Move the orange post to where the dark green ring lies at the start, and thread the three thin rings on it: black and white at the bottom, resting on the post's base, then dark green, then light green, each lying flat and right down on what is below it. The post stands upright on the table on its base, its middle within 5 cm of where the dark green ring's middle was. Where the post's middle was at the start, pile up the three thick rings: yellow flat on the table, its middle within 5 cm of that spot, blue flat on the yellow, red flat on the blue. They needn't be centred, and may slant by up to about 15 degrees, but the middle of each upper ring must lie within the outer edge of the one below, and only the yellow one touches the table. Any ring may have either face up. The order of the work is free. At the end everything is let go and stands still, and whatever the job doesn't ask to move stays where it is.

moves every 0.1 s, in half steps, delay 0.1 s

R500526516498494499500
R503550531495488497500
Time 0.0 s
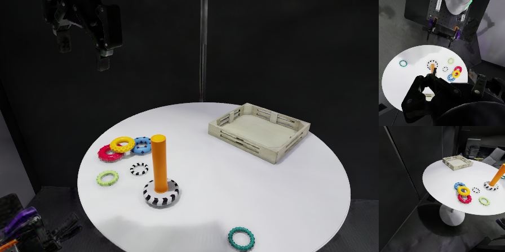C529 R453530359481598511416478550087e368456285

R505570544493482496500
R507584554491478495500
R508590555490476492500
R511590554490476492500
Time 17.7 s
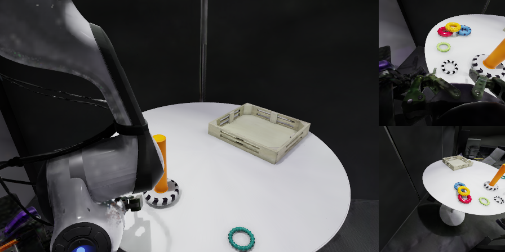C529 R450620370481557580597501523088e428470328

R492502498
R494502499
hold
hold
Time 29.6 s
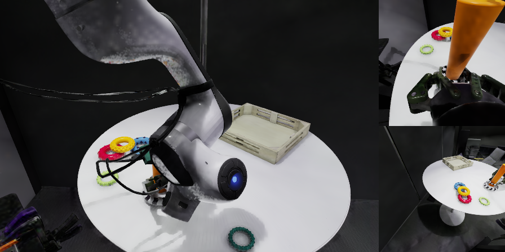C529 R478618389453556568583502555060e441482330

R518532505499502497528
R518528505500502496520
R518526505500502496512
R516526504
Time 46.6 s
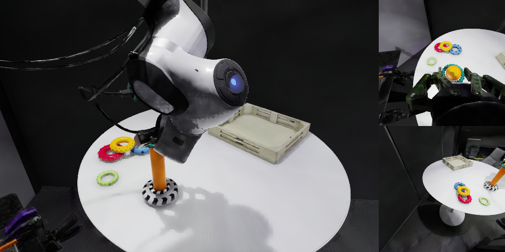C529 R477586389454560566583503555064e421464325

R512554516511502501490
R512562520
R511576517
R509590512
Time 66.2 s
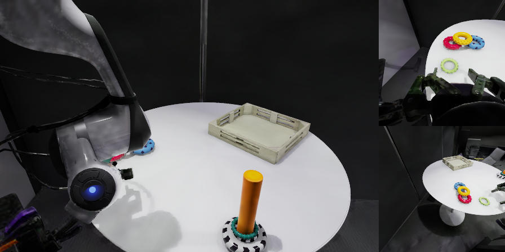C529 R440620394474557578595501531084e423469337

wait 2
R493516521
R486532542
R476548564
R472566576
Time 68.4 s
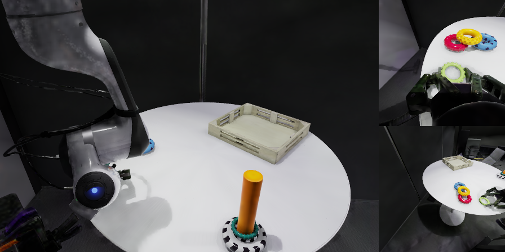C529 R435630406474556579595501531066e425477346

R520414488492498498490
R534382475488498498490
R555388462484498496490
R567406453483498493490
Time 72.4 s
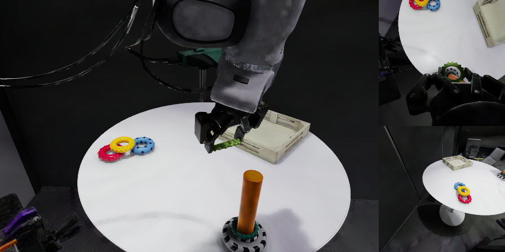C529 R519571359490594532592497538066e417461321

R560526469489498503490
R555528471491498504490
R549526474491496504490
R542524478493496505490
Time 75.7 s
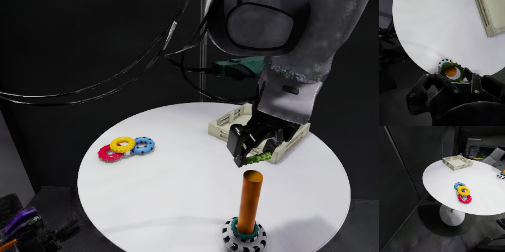C529 R531575352488595528592500539066e428468325

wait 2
R502520508
R503542515
R505554516
R509564512
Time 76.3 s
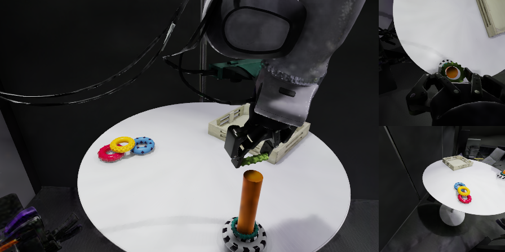C529 R530578354487595527592501539066e428468325

R513558505
R518548501
R521534495
R526522489507500499490
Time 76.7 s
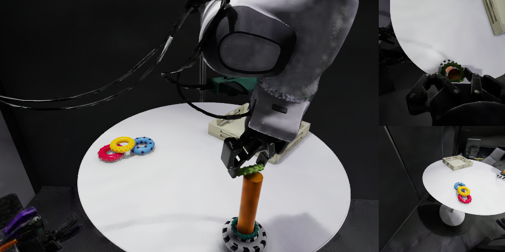C529 R529584353487596526592502539066e429470326

R526514487519500503490
R527510485528498507490
R525508488541498513490
R526506494548498517490
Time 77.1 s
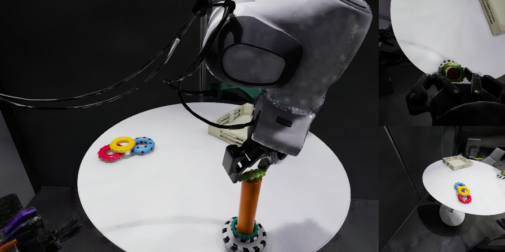C529 R530585351485593533593501538066e431471324

R527508501551498519490
R528512507553496520490
R530516512554496518490
R529520514554496518490
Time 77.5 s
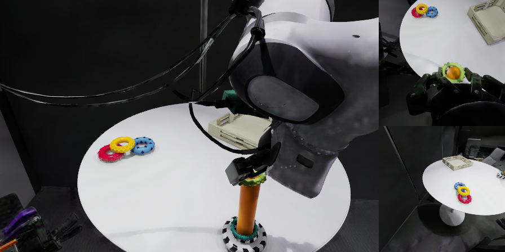C529 R529583350475579556593503537066e439476318

R528524515552496517490
R528528515550496516490
R526538515537496511490
R526548515523496504490
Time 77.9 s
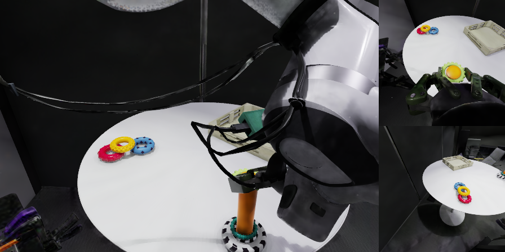C529 R529585350468561572592503538066e447483313

R528560515513498501490
R530564521508498498490
R527576517506498497490
R526590510506498497490
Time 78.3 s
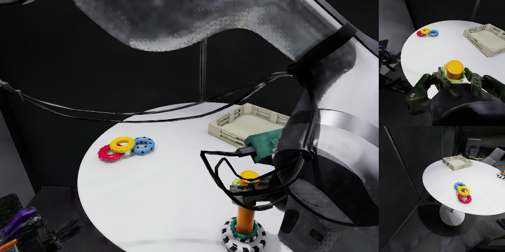C529 R530592352466558574592504539066e452490312

R525600505505500496490
R526600503505500496490
R526584503503500495490
R526572503503500495490
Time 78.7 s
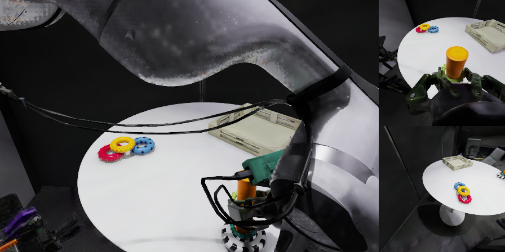C529 R529604352465557574592504539066e455496313

R526560503504500493490
R526554503504502493490
R523548504506502494490
R521544503505502496490
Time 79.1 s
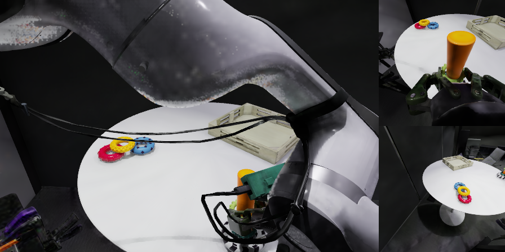C529 R530609352466557574592504540066e457499313

R521542503505502496490
R521542503503500495490
R521538503504500493490
R520538502504500493490
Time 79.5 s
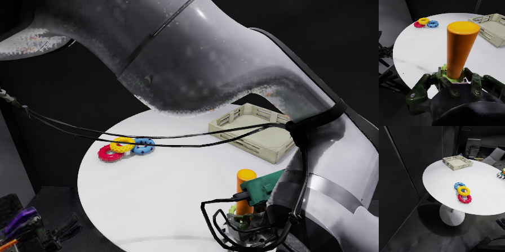C529 R530612352465557574592504540066e458501313

R520536502503502495490
R520532502503502495522
R520530502505502496522
R519526503505502496522
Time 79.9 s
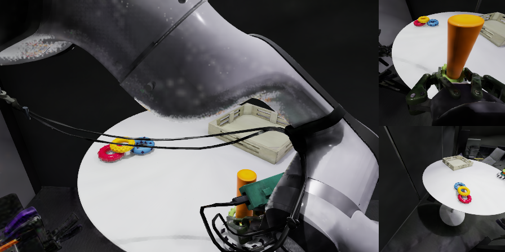C529 R529614352465557574592504540073e458502313

R520524502505502496515
R521522503503502495506
R521522503504502493500
R518522501
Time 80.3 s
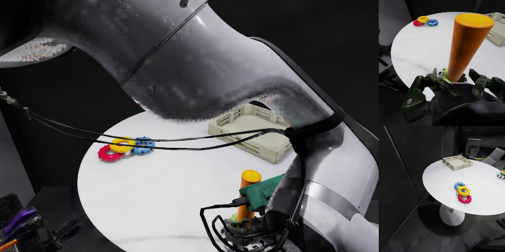C529 R531615352467557575592503539088e459503313

R512518500
R507510499
R503502499
hold
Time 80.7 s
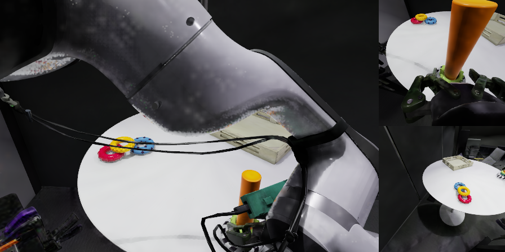C529 R532618352468557576592501539088e459506313

R498494499
R498494499
R496496498
R496496500
R496496500
R495496502
R495496502
R495496502
R495496502
R495496502
R495498502
R494498499
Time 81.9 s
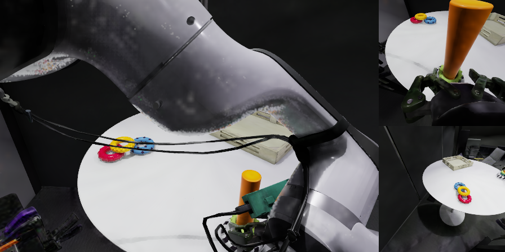C529 R533617352468557576592500539088e459506313

R494500499
R496500498
hold
hold
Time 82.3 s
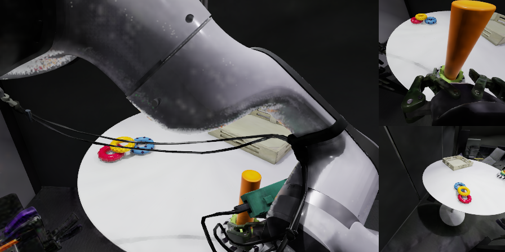C529 R532617352468557576592501539088e459505313

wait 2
R503462490497500501500
R506424481496500500500
R504380477489498496500
R499350477479498493500
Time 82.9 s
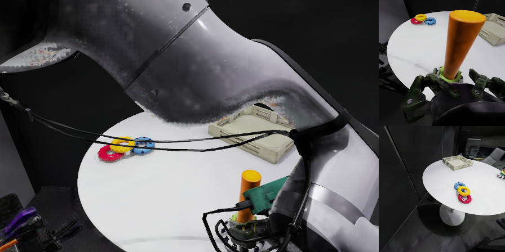C529 R534611350469558575592500538088e457500314

R490334490467498489500
R482332504458498486500
R469350519450500484500
R461372529447500480500
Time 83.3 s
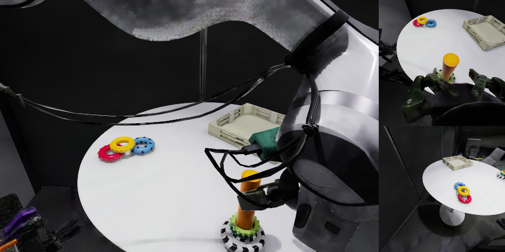C529 R535586349473572564592500539088e446484317

R441424541457498483500
R427468549468496484500
R417504550476494489500
R438518530483494493500
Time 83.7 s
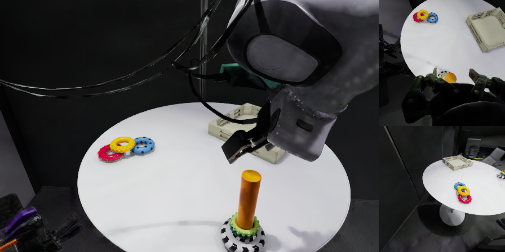C529 R526575358478584549591499541088e431470323

R442524527485494494493
R445524529486494492493
R439526540485494490495
R451518535487496491500
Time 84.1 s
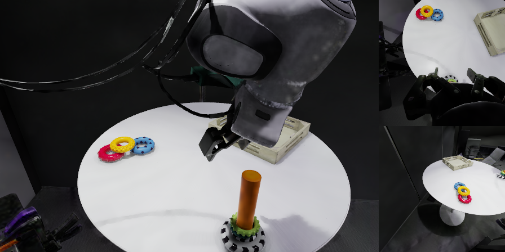C529 R518579363479587544590500544080e425466324

R447516542487494491500
R445514545487494491500
R441516549485494490500
R454512541489494491500
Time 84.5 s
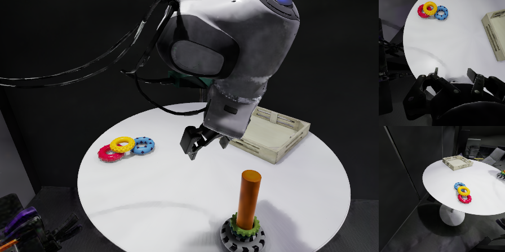C529 R507583371480590539588499547080e419463326

R453512543489494491493
R452514545488494489493
R446518548486494488500
R456512542490494490500
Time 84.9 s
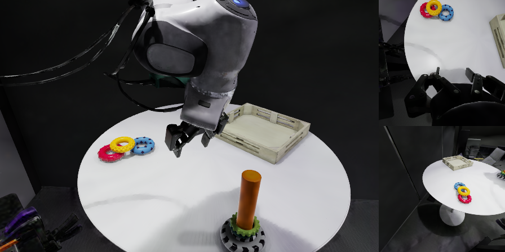C529 R498587378482592533587499550073e414461327

R454512546490494490500
R454512546488494489500
R449514552486492488500
R461510545490494490500
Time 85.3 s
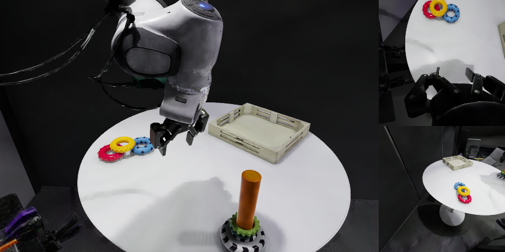C529 R489590385484595528585499553073e410460328

R459510550490494490494
R459512550490494490494
R451514555488492489500
R462510548491494491500
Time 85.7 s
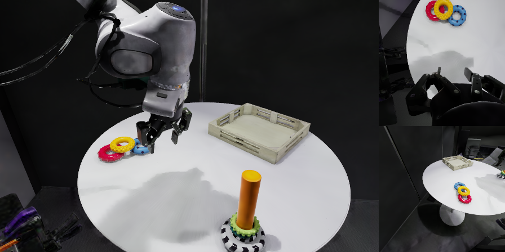C529 R480594392486596523583499556067e407460330

R460512551490494490500
R459512553490494490500
R454516559489492487500
R465512551492494489500
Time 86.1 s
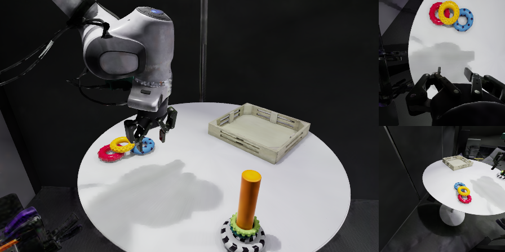C529 R471597399488598517581500559067e405460332

R463514555492494489493
R462516557491494491493
R455522564490492490500
R466520557491494491500
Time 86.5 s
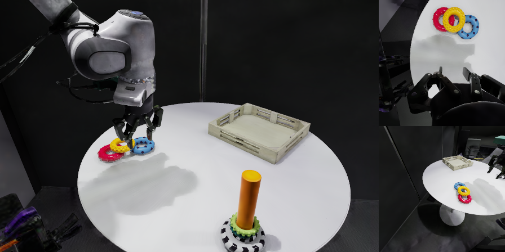C529 R462599405490599513579500562060e402460334

R464524560490494490500
R463528562490494490500
R459532571489492487500
R471528564492494489500
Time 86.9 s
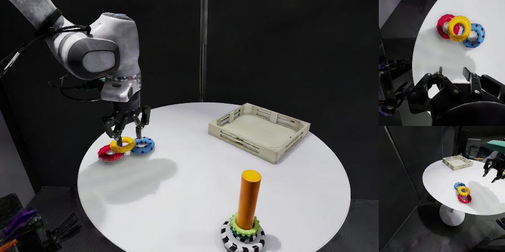C529 R453602412493599508577500564060e400461338

R468530569491494491494
R468532574490494490494
R467532580490492490500
R473530574491494491500
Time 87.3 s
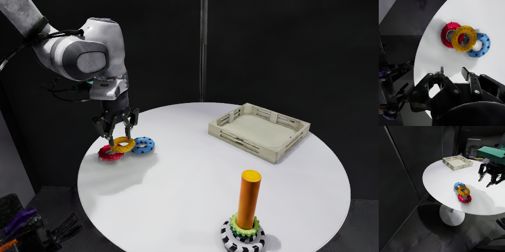C529 R444605418497600503574500567054e398462342

R477530570495496493500
R487528561496498495500
R491526557
R496524553
